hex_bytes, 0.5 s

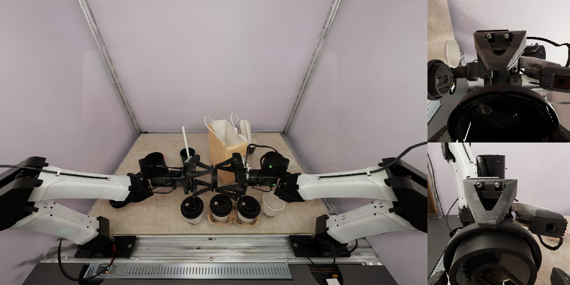R 18 410 298, -100 1 1, 1 1 100, 94. L -14 408 292, 100 2 1, 2 -100 1, 90. Camera 663, 0 64 77, 100 0 0

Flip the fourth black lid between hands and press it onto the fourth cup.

8088058087F78097FD4D4800800800800800800167
